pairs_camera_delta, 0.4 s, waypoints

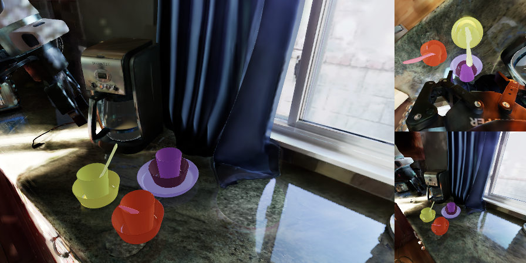R -264 -35 569, 34 77 54, -34 -44 83, 88. Camera 481, 1 -88 -47

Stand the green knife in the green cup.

done
